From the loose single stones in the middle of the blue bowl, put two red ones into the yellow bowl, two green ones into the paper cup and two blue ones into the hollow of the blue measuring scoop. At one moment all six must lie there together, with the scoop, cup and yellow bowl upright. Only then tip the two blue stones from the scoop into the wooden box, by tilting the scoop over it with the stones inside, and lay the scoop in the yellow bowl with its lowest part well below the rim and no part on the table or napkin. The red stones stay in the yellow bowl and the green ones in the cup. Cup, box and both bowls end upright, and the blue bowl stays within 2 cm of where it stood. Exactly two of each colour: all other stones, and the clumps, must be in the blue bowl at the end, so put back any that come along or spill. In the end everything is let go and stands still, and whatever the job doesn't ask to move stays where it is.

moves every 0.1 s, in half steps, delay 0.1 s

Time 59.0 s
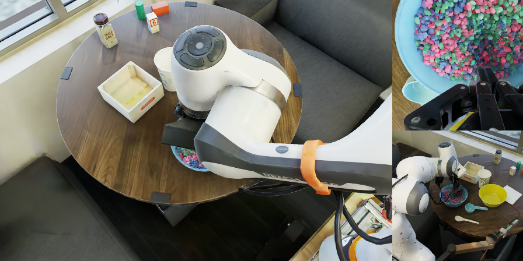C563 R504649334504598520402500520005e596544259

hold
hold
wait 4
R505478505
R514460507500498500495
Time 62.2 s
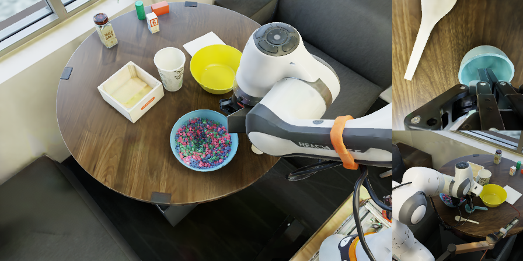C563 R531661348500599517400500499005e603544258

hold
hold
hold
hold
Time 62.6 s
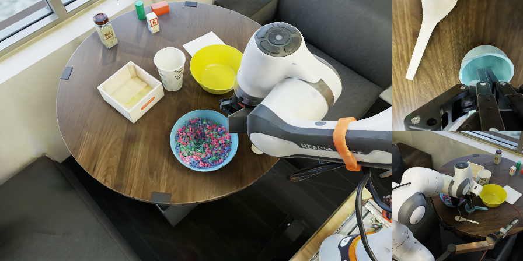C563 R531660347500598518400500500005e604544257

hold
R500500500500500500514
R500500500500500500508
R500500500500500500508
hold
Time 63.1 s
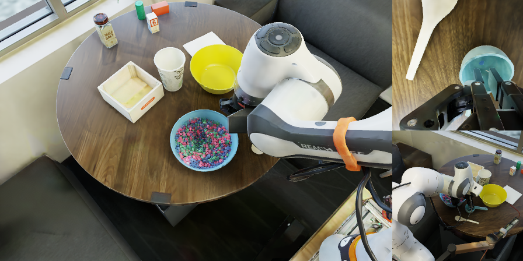C563 R531660347500598518400500500013e604544257

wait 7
R500470500
R500440500
R487404495502494500500
R472376485502490502500
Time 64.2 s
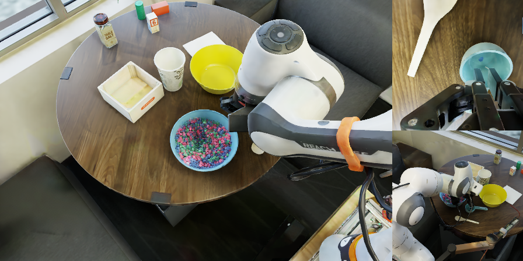C563 R531656348500598519400500501013e605544255

R433400463509472502500
R400432443511458504500
R383470428513450503500
R377492429515448501500
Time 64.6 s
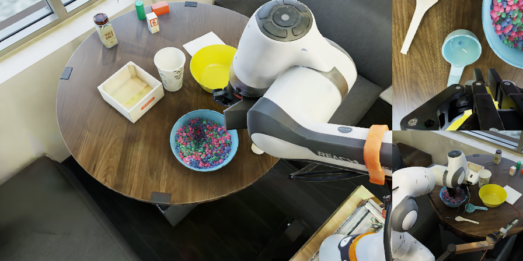C563 R522643343496597525401499489013e609544250

R388510444515452503500
R398524452515456503500
R422546467511464502500
R440560476506470501500
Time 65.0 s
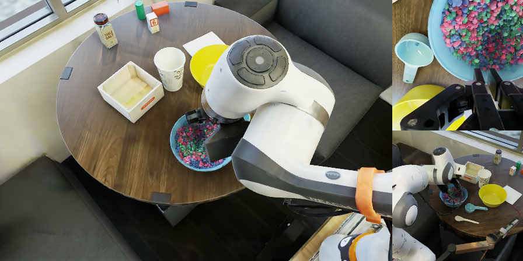C563 R507643334488594532405499468013e607544249

R461566488502480500500
R472564494500486500500
R479552498500492500500
R484542501
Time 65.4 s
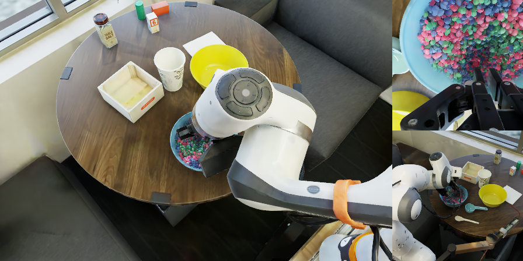C563 R502652331485593533409500458013e603544253

R488526502
R491514504
R491508504
R493504504
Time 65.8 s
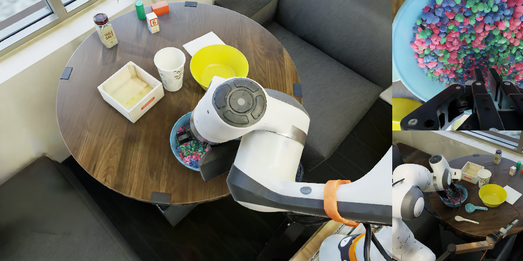C563 R501655331485593533409501458013e601544255

R493504504
R493504504
R495504503
R496502503
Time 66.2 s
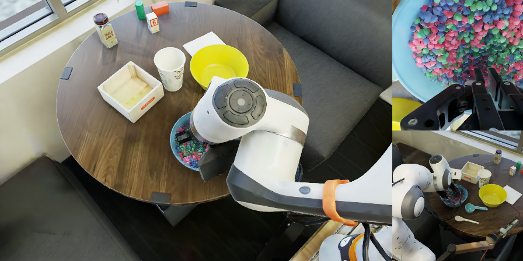C563 R500655331485593533409500458013e601544255

R496500503
R496498503
R496498503
R496498503
hold
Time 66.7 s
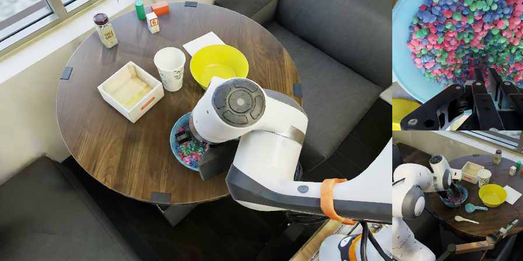C563 R500656331485593533409500458013e600544256

hold
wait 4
R502504498
R502510498
R502514498
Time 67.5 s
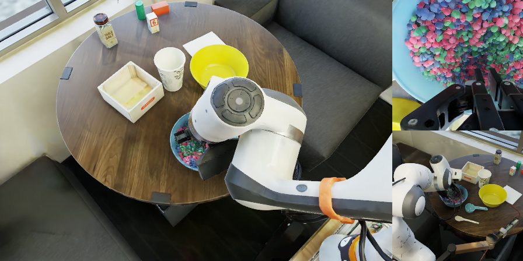C563 R500656331485593533409500458013e600544256

R502516498
R500514498
R500512498
R500510498
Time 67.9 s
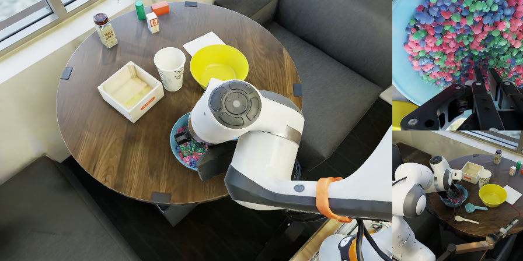C563 R500658331485593533409501458013e599544257

R502508498
R502506498
R502506498
R502504498
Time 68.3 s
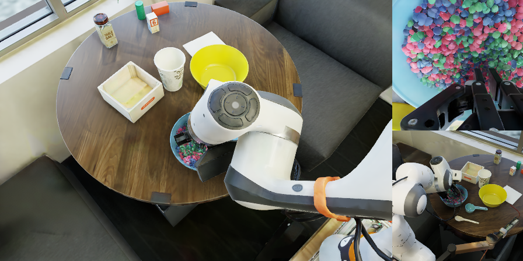C563 R500658332485593533409501458013e598544257

R502504498
R502502498
R502502498
R504502497
R504504497
R504504497
R504502497
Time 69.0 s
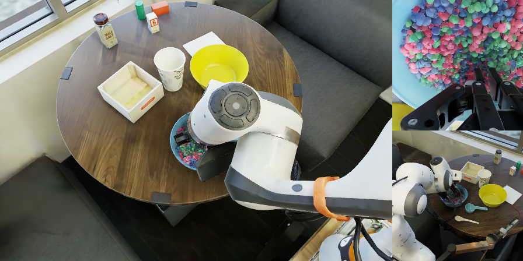C563 R499659332485593533409500458013e598544258

R504502497
R504502497
R504500499
R504500499
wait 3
R502500500500500500486
R502500500500500500486
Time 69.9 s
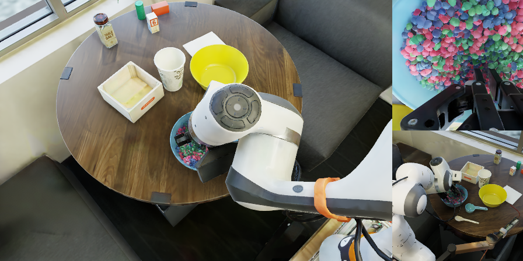C563 R500659331485593533409500458012e598544257

R502498500500500500489
hold
hold
hold
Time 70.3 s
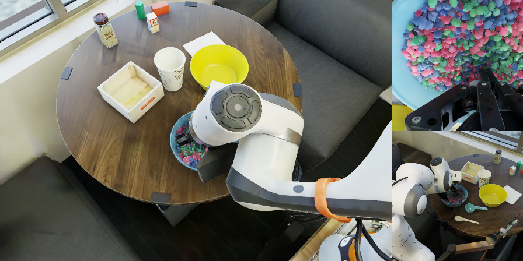C563 R500659331485593533409500458003e599544257

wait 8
R498476500
R498454500
R514416507496508499497
R531386514493516497497
R568400533485538497497
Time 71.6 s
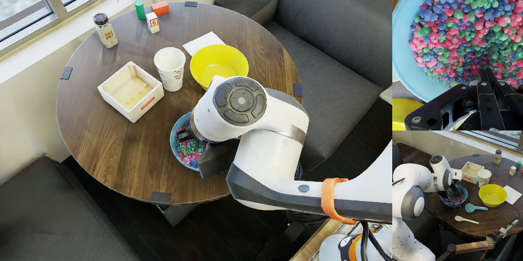C563 R501653332485593533408499461003e601544254

R600428549479554496497
R620464559475566497497
R628488567473574497496
R611520561477568497497
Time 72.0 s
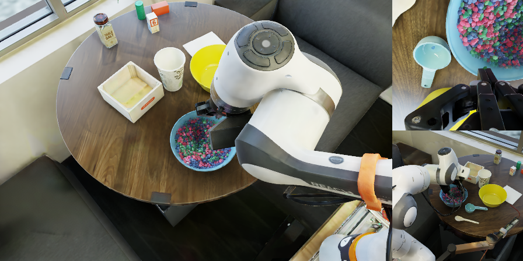C563 R517642339495596528401499486003e608544249

R591544553479560498497
R552568532484540499497
R524586516487524499497
R503588505492514500497
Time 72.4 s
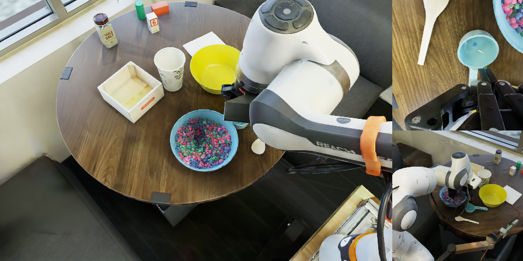C563 R531647347502598520401500513003e607544251

R493584504496508501497
R491566506
R493550507
R494530511
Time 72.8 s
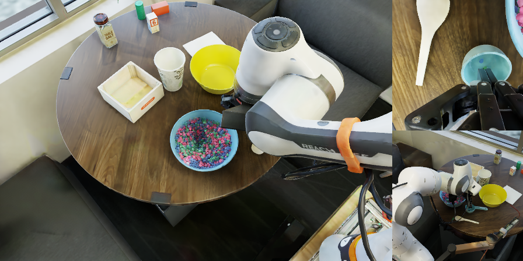C563 R532658346502599517401500516003e604544255

R496518511
R496510511
R496508511
R496506511
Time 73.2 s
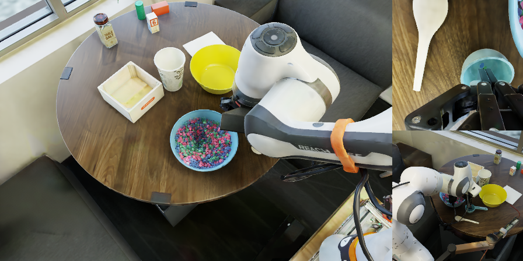C563 R531660346502599516401500517003e603544257

R496506511
R498506509
R497506507
R497504505
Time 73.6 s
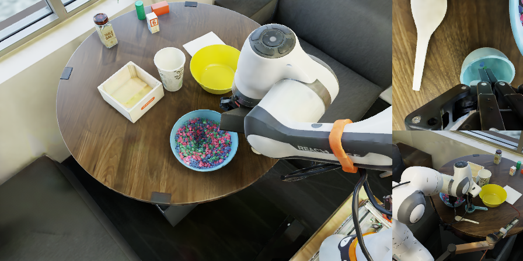C563 R531661347503598517402500517003e602544257

R497500505
R496498503
R496496503
R498496502
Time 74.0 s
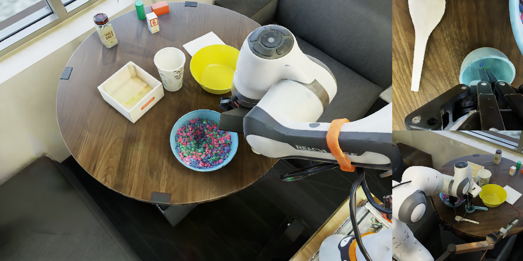C563 R531662347503598517402500517003e602544258

hold
hold
hold
hold
R502500498498500498514
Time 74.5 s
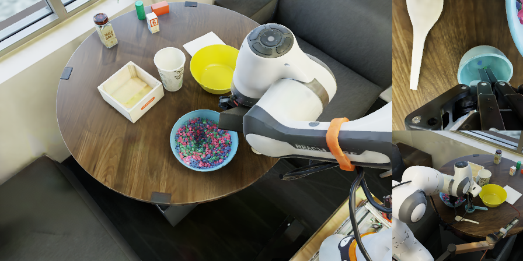C563 R531661348503598518402499518003e602544258

R502500498498500498510
R502500498498500498509
hold
hold
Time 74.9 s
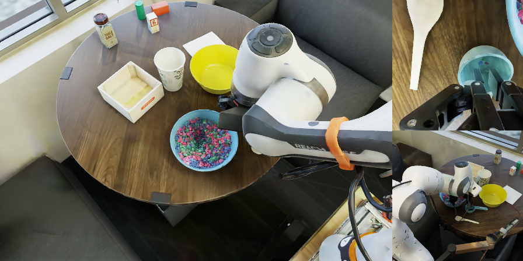C563 R531661348503598517402500518013e601544258

hold
hold
hold
hold
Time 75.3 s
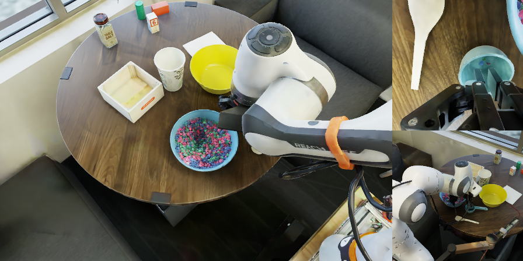C563 R531661348504599517402501518012e602544258

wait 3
R500468498
R500434498
R486398491504502501500
R473372479508504500500
R441396451516510499500
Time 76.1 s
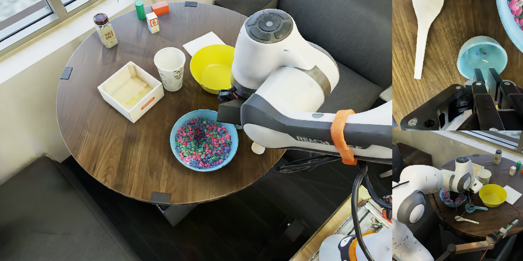C563 R530653348505598517402501519012e603544256

R414432428522518497500
R404476420524522495500
R407506427525524495500
R428532450520520496500
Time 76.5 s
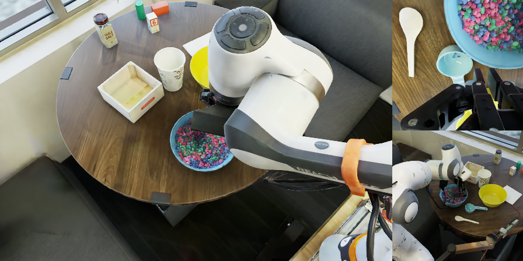C563 R518643339507596526403501525012e603544251

R444552469516518497500
R465560487510512498500
R475562499506508499500
R483552506504504501500
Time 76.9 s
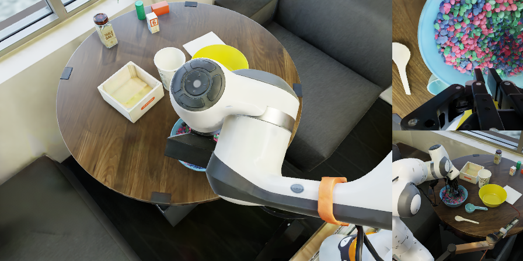C563 R511649332513594532406502533012e598544253

R488540509
R489524508505502505500
R491512508505500505500
R493504507505500505500
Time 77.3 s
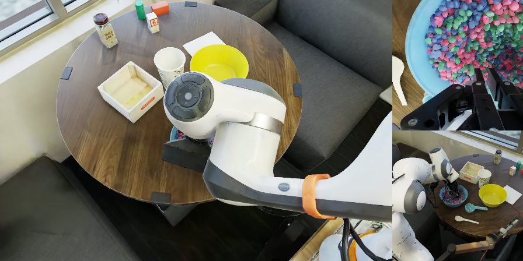C563 R510655332514594532406502534012e596544257

R495502505505500505500
R495502505505500503500
R495502505505500503500
R499504504
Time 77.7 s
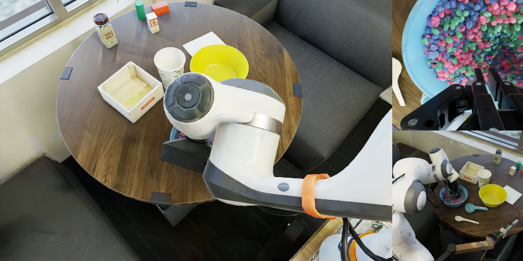C563 R509655332513594532406502534012e595544257

R500504502
R502504502
R502504500
hold
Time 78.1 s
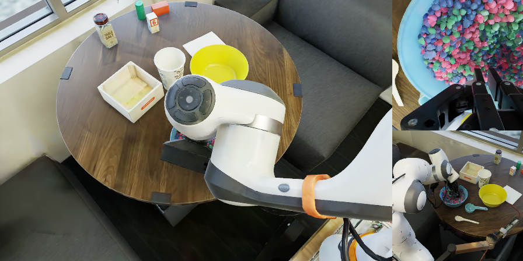C563 R509655333512593534406500534012e595544257

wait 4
R502504500
R502510500
R502514500
R500516500
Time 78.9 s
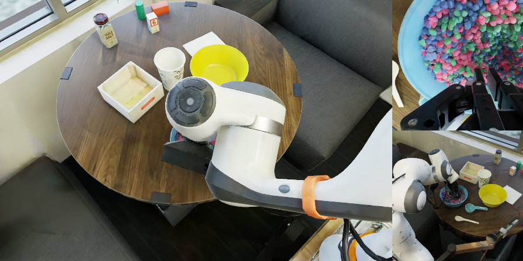C563 R509656333512593534406500534012e595544257

R500514500
R498512500
R498508500
R498506500
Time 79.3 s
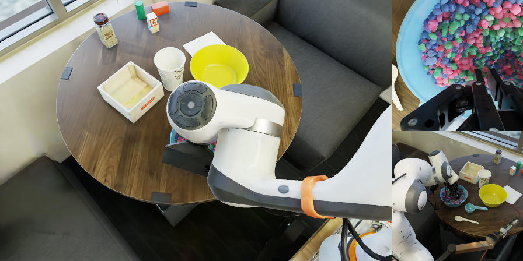C563 R509658333512593534406500534012e595544258

R498506498
R500506500
R500504500
hold
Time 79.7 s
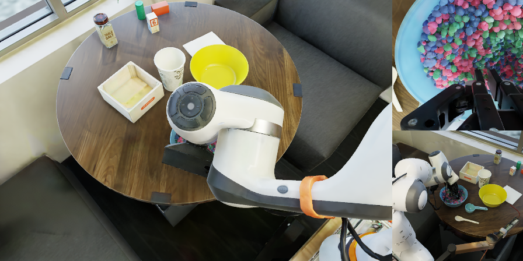C563 R509659333512593534406500534012e594544258

hold
hold
R498502500500500500487
R498502500500500500487
R498502500500500500489
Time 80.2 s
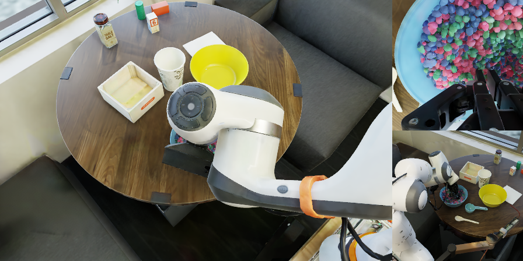C563 R509659333512593534406500534007e594544258

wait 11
R500476500
R500452500
R506412517498504500496
R517380531496508501496
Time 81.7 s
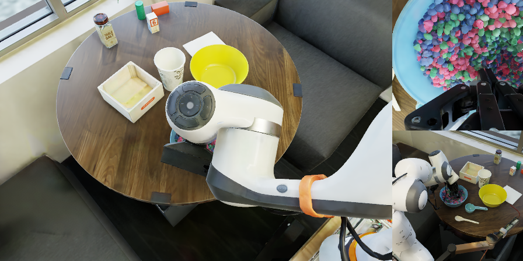C563 R508657333512593534406499534004e595544258

R531396573494514501496
R542424606492520502496
R550462631488524500496
R547490639484526501496
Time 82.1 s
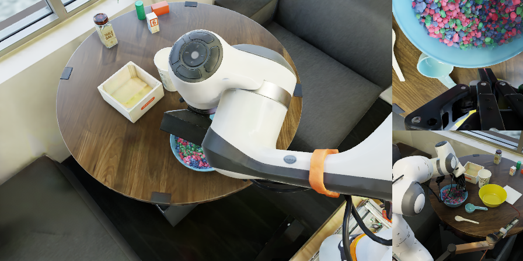C563 R512643345513593535410497543004e596544257

R540502645482526502496
R534506644482526504496
R530508645484526503496
R527506641484526503496
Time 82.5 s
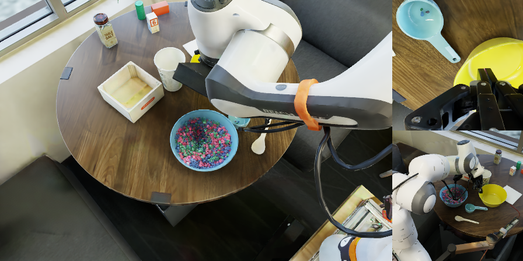C563 R520642368515595529417496556004e593546269

R521528622484522501496
R515550603486518501496
R503572565488510500496
R497584535490506500496
